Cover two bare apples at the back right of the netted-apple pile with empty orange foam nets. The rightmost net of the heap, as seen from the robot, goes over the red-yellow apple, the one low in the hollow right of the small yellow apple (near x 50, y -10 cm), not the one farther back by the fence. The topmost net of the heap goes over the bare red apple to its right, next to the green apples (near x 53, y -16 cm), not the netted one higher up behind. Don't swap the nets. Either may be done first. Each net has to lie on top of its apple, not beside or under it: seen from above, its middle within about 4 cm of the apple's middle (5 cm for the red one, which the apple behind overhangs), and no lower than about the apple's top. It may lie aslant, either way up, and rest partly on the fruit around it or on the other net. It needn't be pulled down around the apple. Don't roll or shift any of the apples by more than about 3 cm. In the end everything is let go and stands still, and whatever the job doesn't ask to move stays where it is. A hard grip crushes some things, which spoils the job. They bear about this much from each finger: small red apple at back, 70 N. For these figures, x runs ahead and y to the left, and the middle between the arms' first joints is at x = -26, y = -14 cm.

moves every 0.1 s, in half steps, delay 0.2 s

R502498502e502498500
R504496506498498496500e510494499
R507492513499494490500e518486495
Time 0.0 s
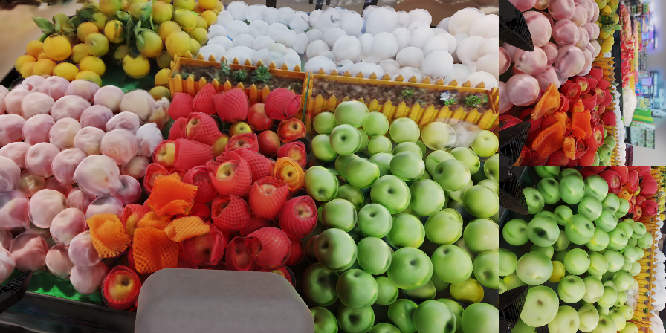C550 R604679302485559580598501518093e571689210 L388678346553527581583500445092e400695234

R509488521497490486500e528478494
R510482525497490484500e539468493
R510476535497486480500e547460493
R507472543498484476500e552452496
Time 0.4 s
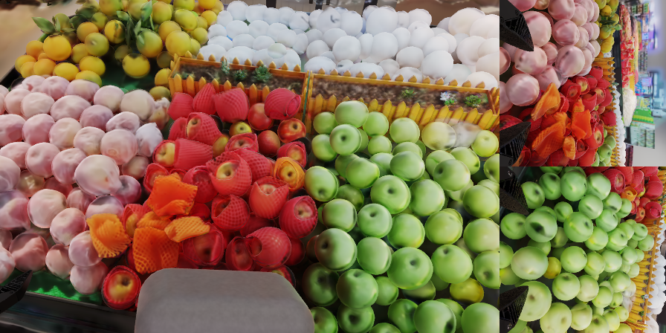C550 R606677305486560578597493523093e576686210 L388678346553527581583500445092e400695234

R502468554498482474500e558444498
R492464562500478474500e562436502
R479462571502474474500e564428508
R465460578504474474500e565422516
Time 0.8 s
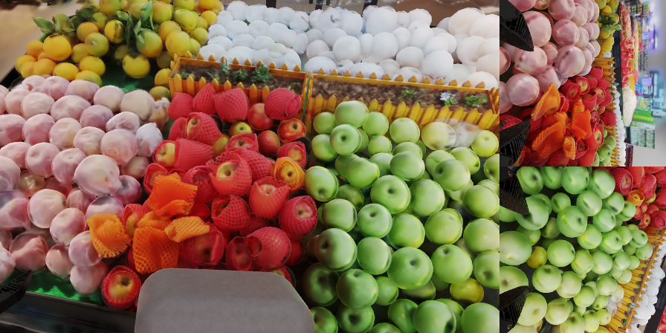C550 R607671313488563577592479532093e585678209 L388678346553527581583500445092e400695234

R448460585504472476500e566414527
R430460589505470480500e564408536
R412464592505470484500e559404546
R394470589507468490500e552402558
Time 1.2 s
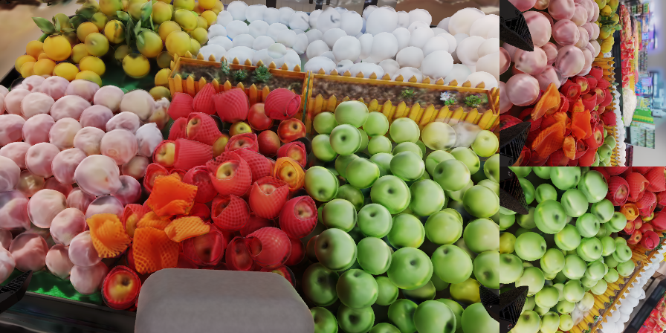C550 R600662330484563576579462547093e598662212 L388678346553527581583500445092e400695234

R374474586506468494500e544402567
R362482579504472500500e537404579
R347486572504472504500e526406590
R342496561501476510500e516414595
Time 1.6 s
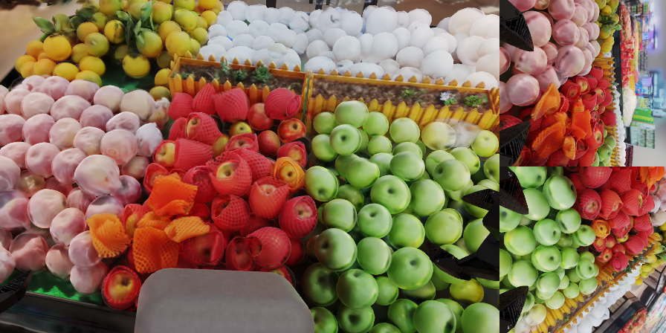C550 R578654349472559576564453561093e609643223 L388678346553527581583500445092e400695234

R338504551499480514500e505420603
R337510541495484518500e495428610
R339516533491488517500e482434613
R344522526489494519500e472444616
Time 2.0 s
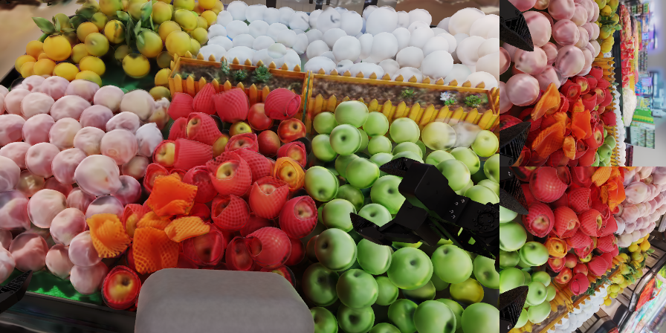C550 R541651364453554570556457570093e612623246 L388678346553527581583500445092e400695234

R351532516485498519500e464454614
R363542509481502517500e457464609
R373548504479506515500e449474605
R384554496477508512500e445482599
